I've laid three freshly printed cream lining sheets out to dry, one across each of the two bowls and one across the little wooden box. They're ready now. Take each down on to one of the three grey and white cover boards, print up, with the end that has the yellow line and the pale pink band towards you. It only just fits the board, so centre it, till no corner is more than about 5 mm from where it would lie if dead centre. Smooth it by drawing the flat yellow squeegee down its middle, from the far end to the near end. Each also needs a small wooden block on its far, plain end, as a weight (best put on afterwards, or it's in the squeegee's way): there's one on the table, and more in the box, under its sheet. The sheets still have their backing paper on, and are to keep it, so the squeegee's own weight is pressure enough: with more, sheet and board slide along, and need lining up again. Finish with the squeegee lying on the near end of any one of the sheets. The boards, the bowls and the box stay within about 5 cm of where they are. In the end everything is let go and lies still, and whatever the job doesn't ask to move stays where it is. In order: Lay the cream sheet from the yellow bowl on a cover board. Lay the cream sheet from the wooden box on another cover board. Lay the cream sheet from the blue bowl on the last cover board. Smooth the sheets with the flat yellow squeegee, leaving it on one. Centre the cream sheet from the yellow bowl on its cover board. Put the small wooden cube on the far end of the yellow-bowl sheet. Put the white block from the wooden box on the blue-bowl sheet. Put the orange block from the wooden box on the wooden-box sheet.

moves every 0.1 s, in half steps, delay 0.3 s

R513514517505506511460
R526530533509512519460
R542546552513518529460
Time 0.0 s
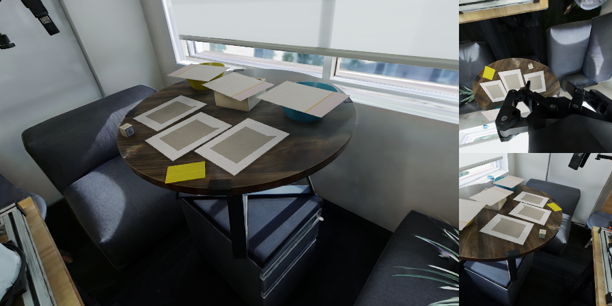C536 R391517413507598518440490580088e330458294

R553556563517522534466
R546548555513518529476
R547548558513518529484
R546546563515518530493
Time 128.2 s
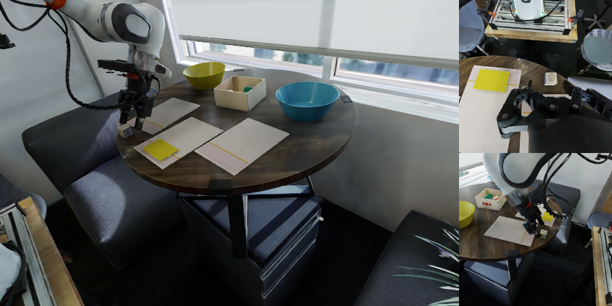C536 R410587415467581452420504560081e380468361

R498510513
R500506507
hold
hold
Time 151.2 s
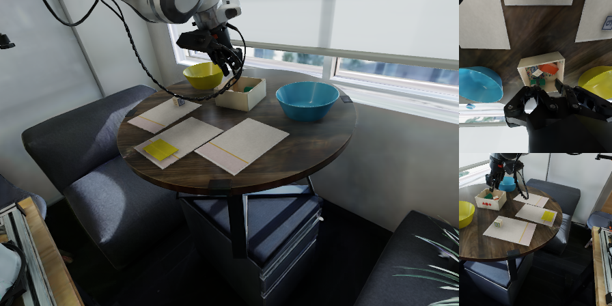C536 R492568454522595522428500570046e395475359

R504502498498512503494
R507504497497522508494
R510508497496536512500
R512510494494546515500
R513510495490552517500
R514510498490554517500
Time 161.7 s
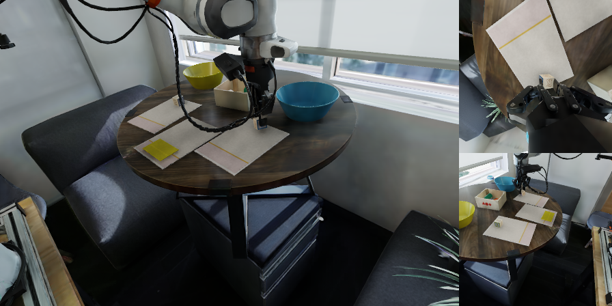C536 R510585405499600495472505596032e409483354

R495502497
R493498495
R492498497
R492498497
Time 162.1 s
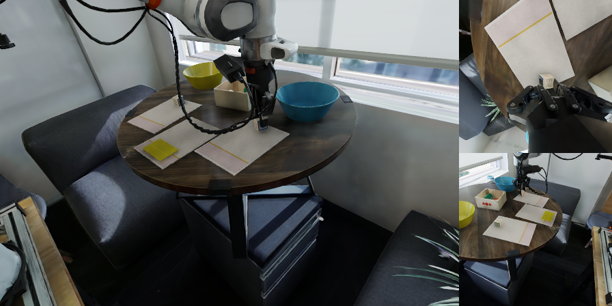C536 R511586405500600495471504596032e409483354

R492498497
R492498497
R496498499
hold
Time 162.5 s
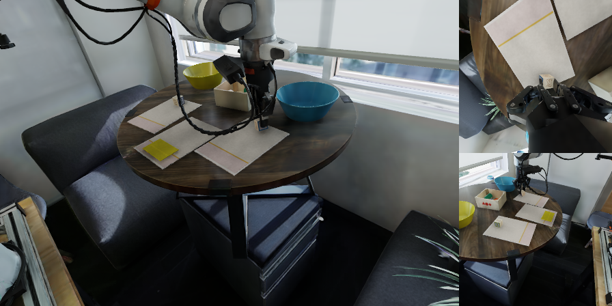C536 R510586404501600496471504595032e409482354

hold
hold
hold
hold
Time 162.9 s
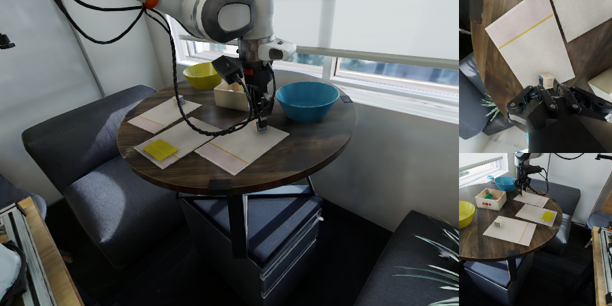C536 R510586404500600496471504596032e408482353

hold
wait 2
R503498500500500500514
R502498501500500500513
R502500501500500500513
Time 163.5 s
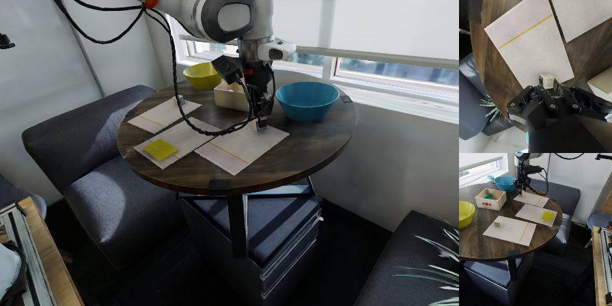C536 R509586404500600496471503596032e408482353

R502500501500500500507
hold
hold
hold
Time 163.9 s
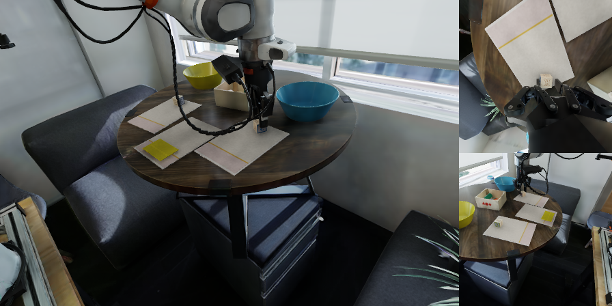C536 R510586404500600497471503596045e408482353

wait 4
R502466501
R500434500
R494402505500494500500
R486384510499486502500
R476406523499472502500
R471436533496460502500
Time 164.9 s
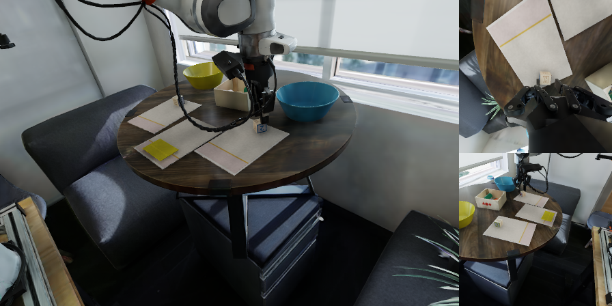C536 R511582405501600497470503595044e407481353

R466474540496452502500
R467496543496448502500
R471504541496448502500
R472504539494446501500
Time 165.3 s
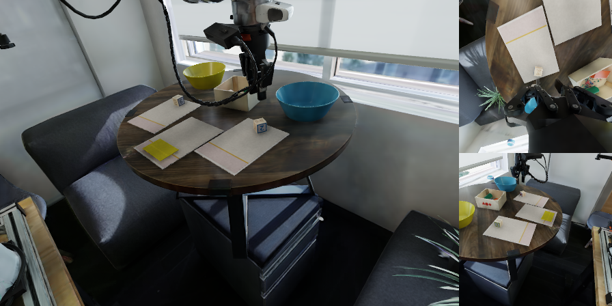C536 R508567411502600500454501589044e404477352

R475502539496446499500
R477502543496446499500
R479502544496446499500
R480502545497446498500
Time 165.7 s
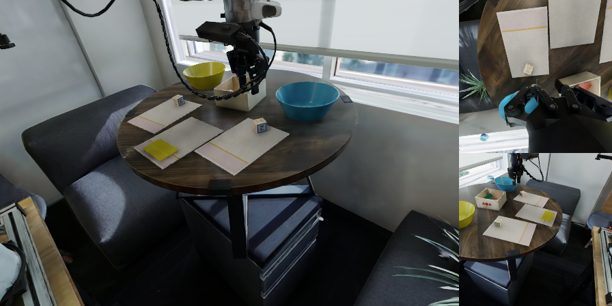C536 R502567419501600501432500573044e403477353

R480504545497446498500
R483506544498446499500
R485506546498448499500
R486506547497448498500
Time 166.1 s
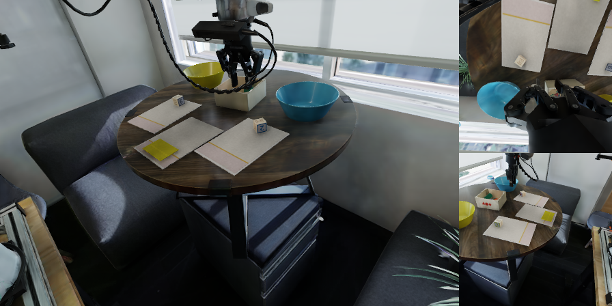C536 R498566425501600501416500555044e403477354

R486508547497446498500
R485508548496446499500
R485508548496446499500
R487506550497446500500
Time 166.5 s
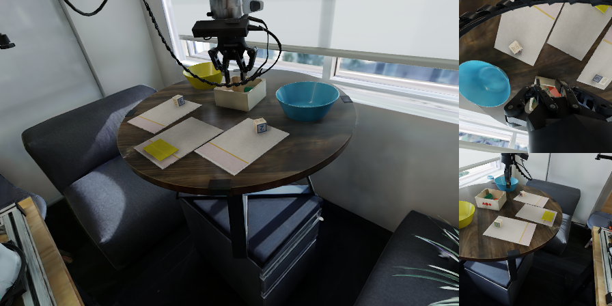C536 R494566433500600503405500530044e402478355

R487506550498446499500
R487506550498448499500
R489508549497448498500
R488508551497448498500
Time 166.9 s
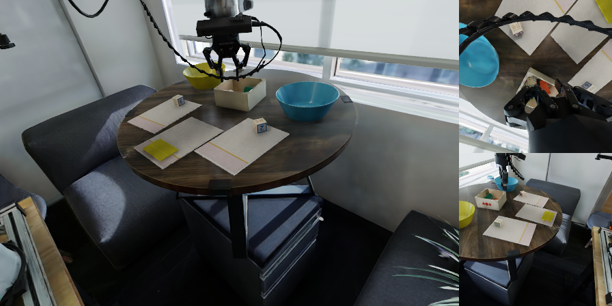C536 R490566441499600504400499503044e403480357

R502522558497452498500
R516532560498460499500
R523532546498472499500
R527542531494484501500
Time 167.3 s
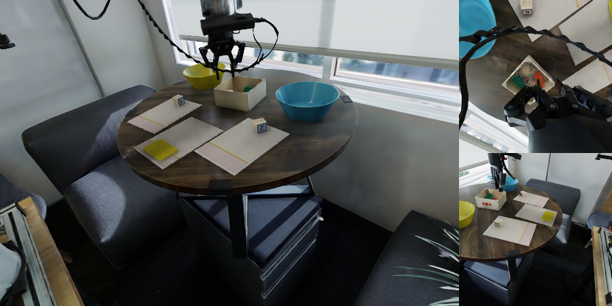C536 R485567449499600504404500473044e404484360

R528544520494494501500
R524544515494498501500
R521536512
R516532509494500501500
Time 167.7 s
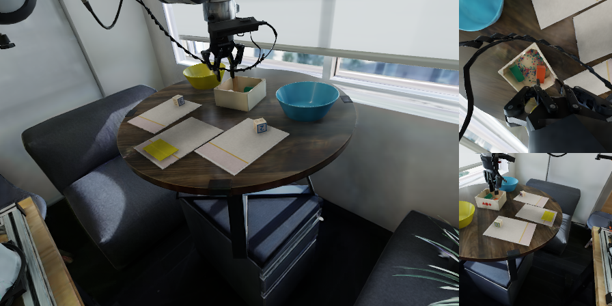C536 R486571455497600503407499462044e407490364

R512524504494500501500e516550516
R512522501494500501500
R510522500494500501500
R508522499494500501500
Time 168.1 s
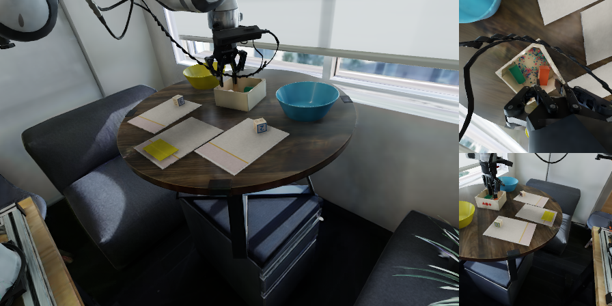C536 R487577457496600502408497462044e409497367

R508522499494500501500
R508516499
R510512500
R511506498
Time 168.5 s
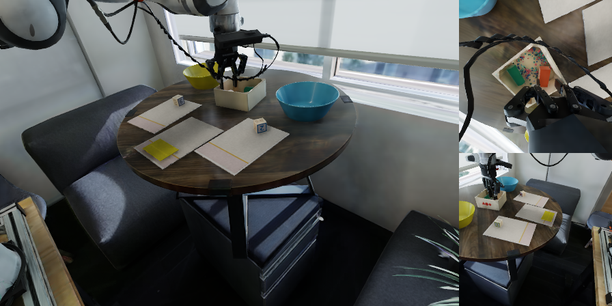C536 R487579457494600501408495462044e410499368

R511504498
R510504497
R510504497
R507506497
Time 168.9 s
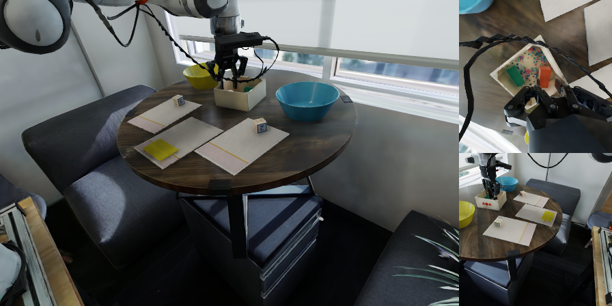C536 R487580457494600500408494461044e410501369

R507504497
R504502498
hold
hold
